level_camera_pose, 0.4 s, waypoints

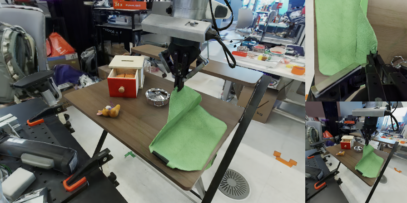R 81 211 429, -1 100 2, -84 -2 55, 9. Camera 377, 1 54 84, 100 -3 0
R520553357499600502416498555009

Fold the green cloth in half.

R532561349486599508417484553000
